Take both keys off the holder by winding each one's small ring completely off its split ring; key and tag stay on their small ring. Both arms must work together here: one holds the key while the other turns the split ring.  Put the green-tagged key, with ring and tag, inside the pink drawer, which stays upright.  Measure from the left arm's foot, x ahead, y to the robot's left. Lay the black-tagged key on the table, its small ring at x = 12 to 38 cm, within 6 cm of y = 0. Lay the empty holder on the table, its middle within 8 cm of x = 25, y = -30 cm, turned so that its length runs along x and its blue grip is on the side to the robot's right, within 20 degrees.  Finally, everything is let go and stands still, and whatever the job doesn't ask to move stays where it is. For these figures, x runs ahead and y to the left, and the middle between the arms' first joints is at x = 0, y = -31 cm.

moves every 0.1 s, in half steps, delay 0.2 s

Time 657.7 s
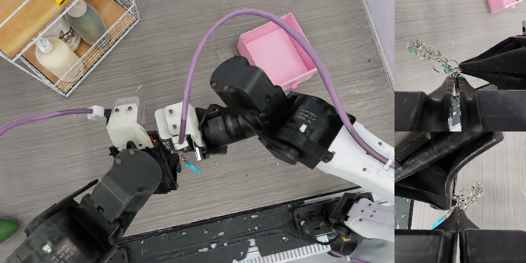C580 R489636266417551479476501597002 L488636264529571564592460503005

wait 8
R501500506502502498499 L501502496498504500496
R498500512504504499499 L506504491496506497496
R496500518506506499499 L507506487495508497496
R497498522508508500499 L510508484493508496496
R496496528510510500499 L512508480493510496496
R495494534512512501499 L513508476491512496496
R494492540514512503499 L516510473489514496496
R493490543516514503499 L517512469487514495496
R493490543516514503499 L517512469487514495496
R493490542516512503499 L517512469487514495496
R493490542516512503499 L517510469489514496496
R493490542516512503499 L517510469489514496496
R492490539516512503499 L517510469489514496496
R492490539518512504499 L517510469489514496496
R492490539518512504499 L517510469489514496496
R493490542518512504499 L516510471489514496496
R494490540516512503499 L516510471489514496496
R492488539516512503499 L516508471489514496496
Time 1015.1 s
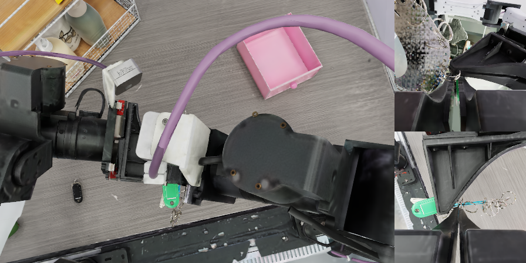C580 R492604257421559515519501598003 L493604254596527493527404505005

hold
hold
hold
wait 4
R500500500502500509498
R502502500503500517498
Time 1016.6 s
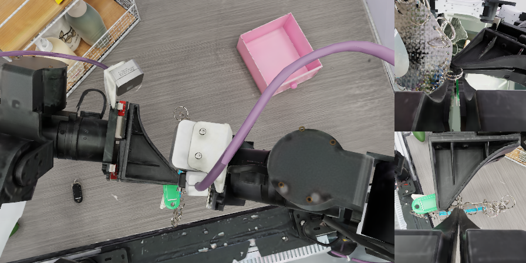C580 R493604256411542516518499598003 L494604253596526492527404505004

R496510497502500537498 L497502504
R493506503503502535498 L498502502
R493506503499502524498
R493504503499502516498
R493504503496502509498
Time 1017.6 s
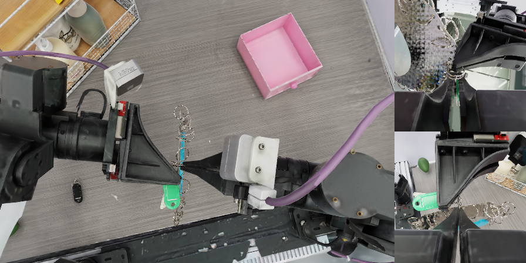C580 R494604256403515517517498598003 L494604253596526492527404505004

R502506502
R502504502
R502504500
R502504500
R502504500
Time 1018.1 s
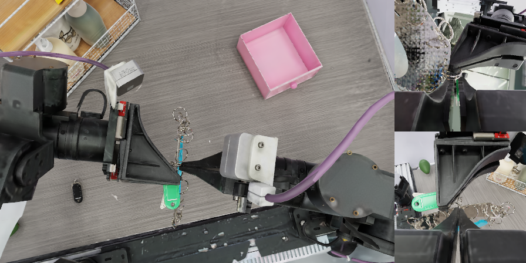C580 R493605256402513517518500598003 L494604253596526492527404505004

R502504500
R502504500
R502504500
R500504500
R500504500
R500504500
R500504500
R500504500
R500504500
R500504500
R500504500
R500504500
R502506500501500504498
R502506500503502513498
R502508500506500522498
R504504499506500530498
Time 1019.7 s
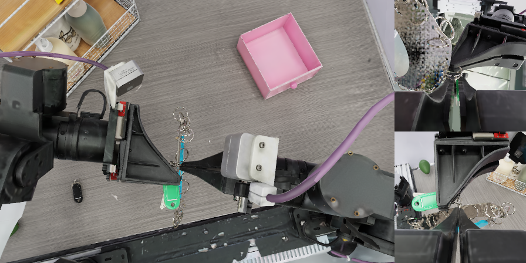C580 R494605256402512518518500598003 L493605253596527492527404505004

R502500498505500534498 L500494498
R502500500505500536498 L500492498
R500500500503500533498 L500492498
R500502500504500529498 L500492498
R500502498500500518498 L500492498
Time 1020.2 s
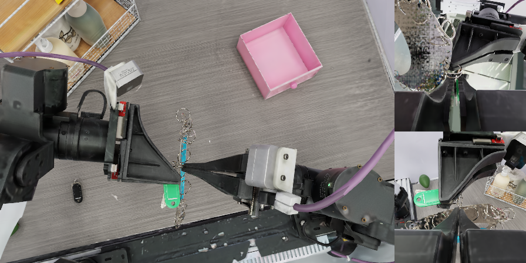C580 R494606256402493518518498598003 L493605254596528493528404506004

R500500500499500512498 L500492498
L500492498
L500494498
L500494498
L500494500
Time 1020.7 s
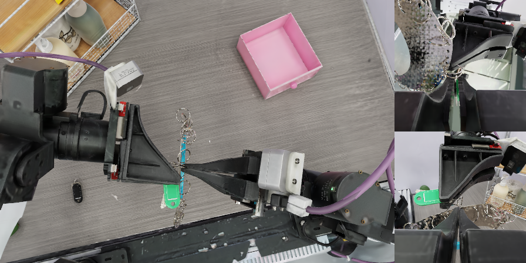C580 R494606256403483518518498598003 L493605254596528493528404506004

L500496500
R500504502
R500504502
R500504502
R500504502
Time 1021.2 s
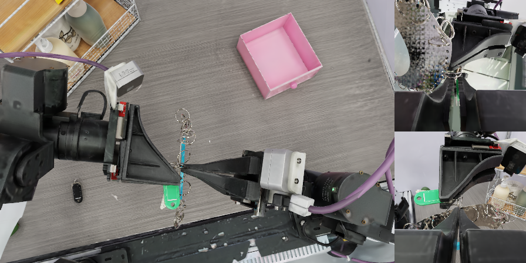C580 R494606256403482518518499598003 L493605253596527492527404506004

R500504502
R500504502
R500504502
R500504502
R500506502
R500506502
R500506502
R500506502
R500506502
R500506502
R500506502
R500506502
R500506502
R500506502
R498506502501500504498
R498506502502500511498
R496508499504500519498
R496506499505500526498
R496506499506500530498
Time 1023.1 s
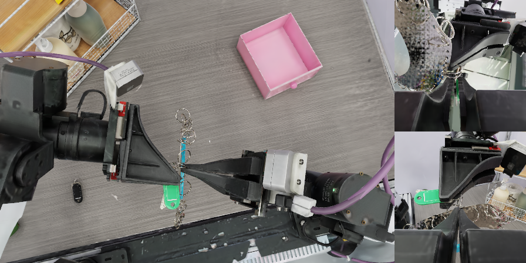C580 R494606256404478517518499598003 L494605253596527492527404505004

R496504499505500534498
R496500499504498531498
R498496498504498529498
R500496498502498519498
R501502496500498510498 L501498496
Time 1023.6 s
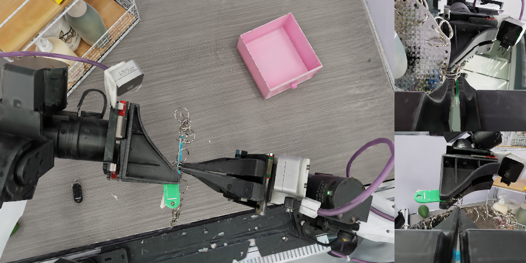C580 R494606256410460517519498598003 L493605254596527492527404506004

R501502494 L501498496
R499504494 L501498496
R499504496 L501498496
R499504496
R499504496
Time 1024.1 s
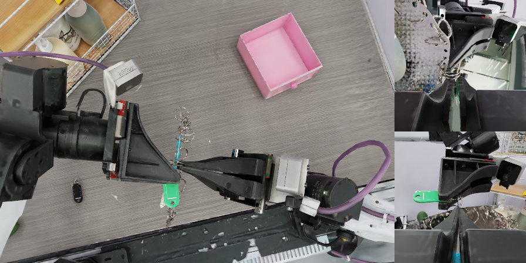C580 R494606257413454516519498598002 L493605254596527493527404506004

R499504496
R499504496
R498504498
R498504498
R498504498
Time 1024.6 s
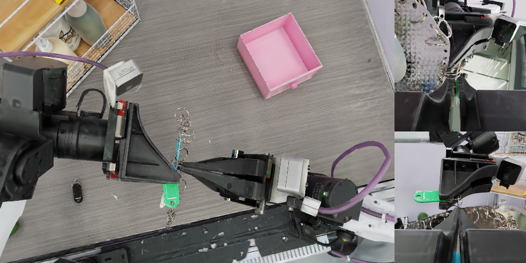C580 R494606256413454517519499598002 L493605254596527493527404506004

R498502498
R498502498
R498502498
R498504498
R498502498
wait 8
R498502500
R496500499
R496498499
R494496501
R494498501
R496498501
R496498501
R496498501
R496498501
R496498501
R496498501
R496498501
R496500501
hold
hold
hold
hold
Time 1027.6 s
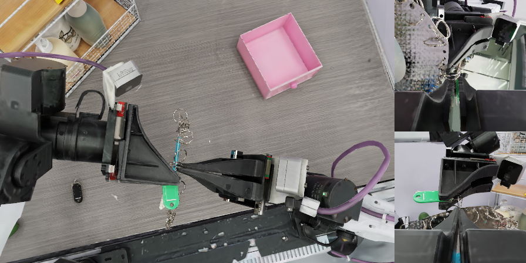C580 R493606256413454516519499598002 L493604253596527493527404505004

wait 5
R500498500
R500496500
R500494500
R500494500
R500494500
R500494498
R502494498
R502494498
R502494498
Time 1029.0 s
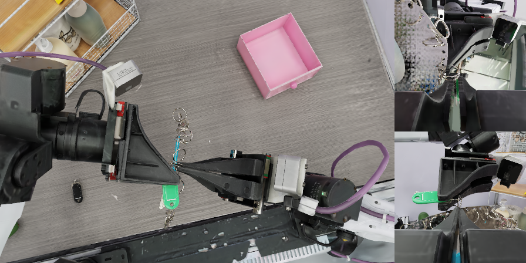C580 R493606256412455517519499598002 L493604253596527493527404505004

R502494498
R502494498
R502494498
R502494498
R502494498
R502494498
R502494498
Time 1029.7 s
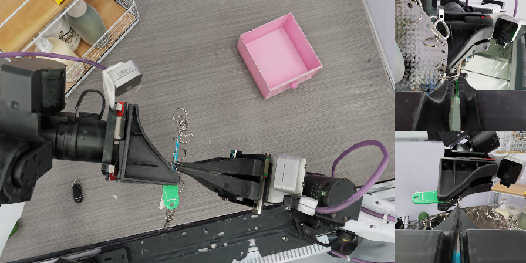C580 R493606256412455517519499598002 L493604253596527493527404505004

R502494498
R502494498
R502494498
R502496498
R502494498
R502494498
R502496498
R502496498
R502496500
R502496500
hold
R502496498
hold
R502496500502500502514
R500496500502500500509
R500498500502500502507
R502498502
R502496502 L502504502
R502496502
R502496502 L500504502
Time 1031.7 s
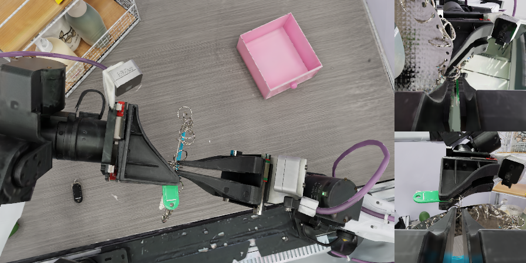C580 R493606256412455516518499598011 L493604253596526492526404505004

R502496502498502491500 L500504502
R502498502495502483500
R500498502494502470500
R497496504492502461500
R495502505490502453500
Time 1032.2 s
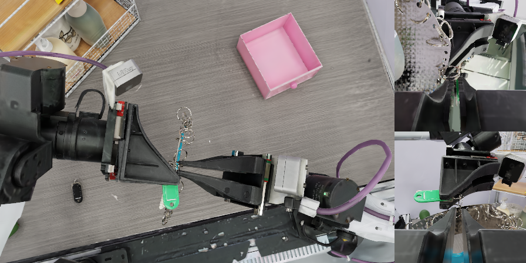C580 R493606256411458516518499598011 L493604253596526492526404504004

R492516507487500446500
R492530507486500440500
R494532507485502436500
R495532503485500434500
R499534504485502434500 L502502498
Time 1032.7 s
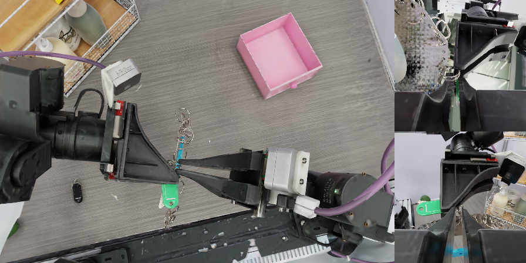C580 R493601256404479518519499598011 L493604254596526493526404505004

R500534502485502434500 L502504498
R502532502485502434500
R504532501485502434500
R504530501487502434500
R504528499489502436500 L503500496
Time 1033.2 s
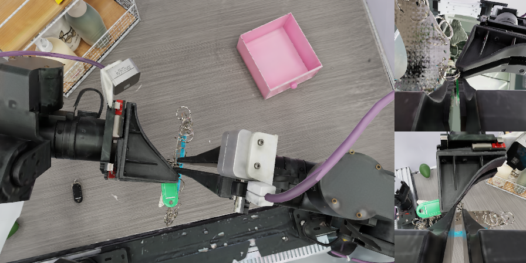C580 R492601257403515518518501598011 L493604254596527494527404505004

R507528497488502438500 L503498496
R507526495490502443500 L503498496
R509526496489502445500 L503498496
R509524494489502447500 L501496494
R509524494488500448500 L501496496
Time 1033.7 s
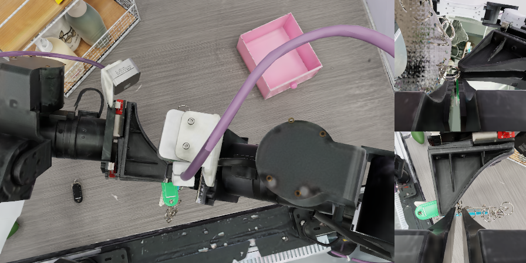C580 R491602258414549517520501598011 L493605254596527494528404506004

R510524492490500453500 L501496496
R512524492491500455500 L500496498
R515524489493500466500 L500496498
R517524489495498474500 L498496500
R517522489497498483500 L498496500
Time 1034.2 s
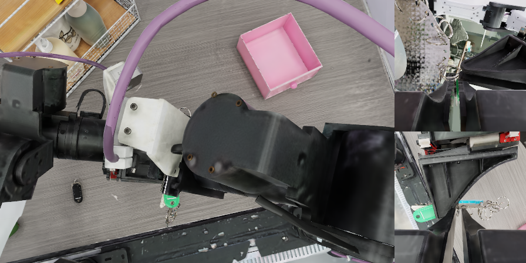C580 R490602258429569515521501598011 L493605254596528493528404506004

R515522489497498487500 L498494500
R515522489497498487500 L498494502
R513522488497498487500 L498494502
R512522490497500487500 L498496502
R512520490497500487500 L498496502
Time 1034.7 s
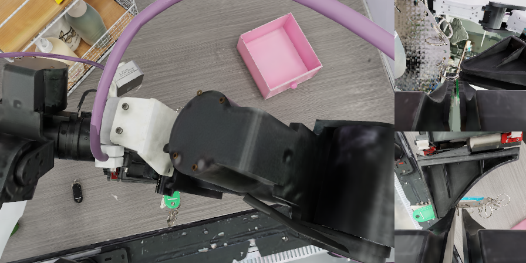C580 R491602258431571514521501598011 L493605254596528493528404506004

R512518490496498489500 L498496502
R499508494 L498496502
R494488501501500506500
R493478505501502513500 L497502504
R493476505503502513500
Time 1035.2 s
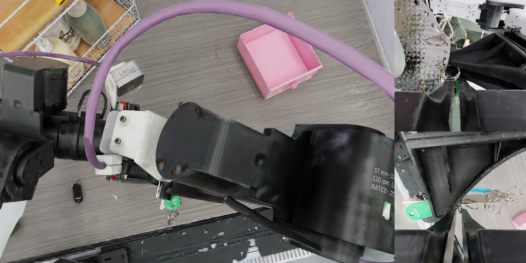C580 R493607256440579512520500598010 L494604253596526492526404506004

R493478505503502513500
R493478505501502513500
R493480505502502511500
R495486505500502508500
R495494505
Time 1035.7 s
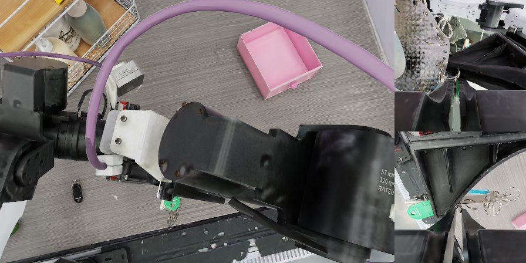C580 R493606256438578512520500598010 L494604253596526491526404506004

R497498505
R495498503
R496498501
R496500501
hold
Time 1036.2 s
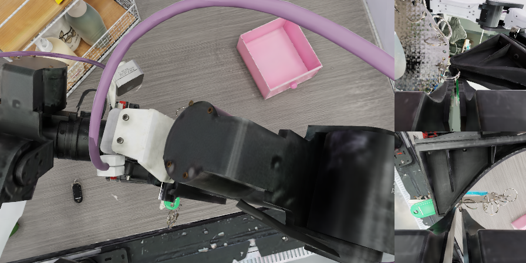C580 R493605256436576513520501598010 L493604253596526492526404505004

hold
hold
hold
hold
hold
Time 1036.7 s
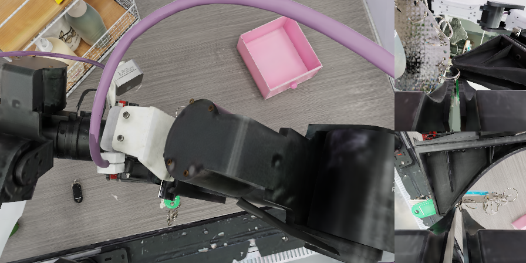C580 R493605257436576513521501598010 L493604254596527492527404505004

hold
hold
R498502502500500498489
R498502502500500498489
R498502502500498498495
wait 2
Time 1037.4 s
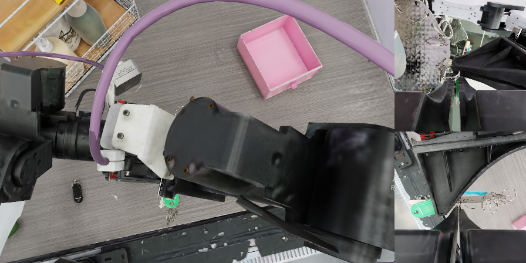C580 R492605257436575513521501598003 L493604254596527493527404506004

hold
hold
hold
hold
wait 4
R500502500502500509497
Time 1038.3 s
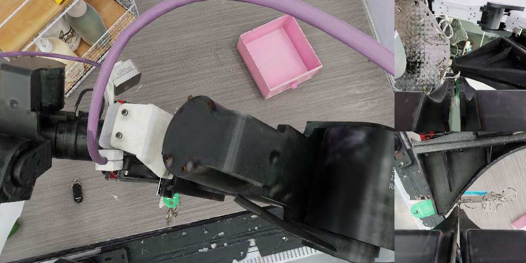C580 R492605257436576513521501598003 L493604254596527493527404506004

R500502500505500517497
R502502500506500530497
R502498498508500539497 L502496498
R502498498509500545497 L502494498
R505498497509502547497 L502494498
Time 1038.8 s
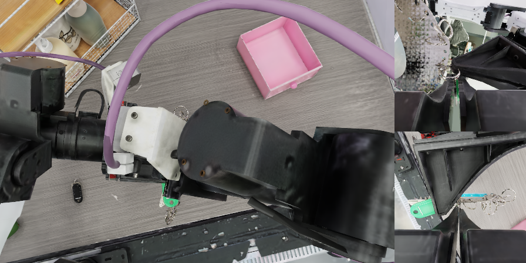C580 R492605257432572514520500598003 L493605254596528494529404506004

R505498497508502549498 L502494498
R505498497508502549498 L502494498
R505500497507502546498 L502494498
R503500496505502546498 L502496498
R502502498502500539498
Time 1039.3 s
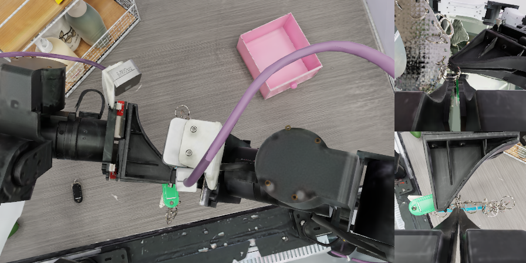C580 R493605257413545518520498598003 L493605254596528493528404506004

R502506498501500535498
R501506496499500522498
R501506496497502514498
R501506496494502507498
R501508496495502505498
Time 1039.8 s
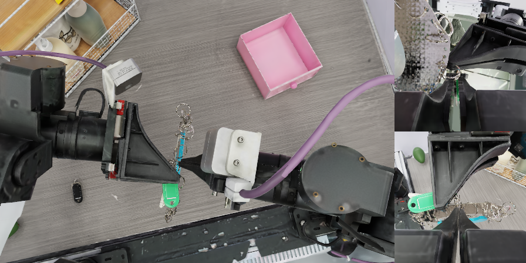C580 R493605258405524520520498598002 L493604254596526493527404505004

R501508496495502505498
R501508496495502503498
R501506496
R501506496
R501508496
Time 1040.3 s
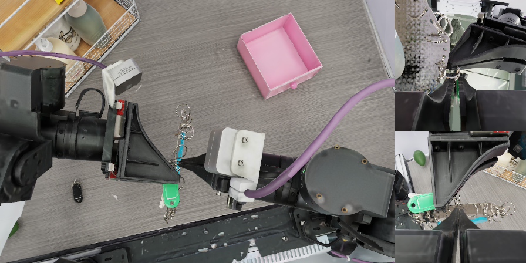C580 R493605258405522520520499598002 L493604254596526493527404505004

R501506496
R501506496
R500506498
R500506498
R502506498
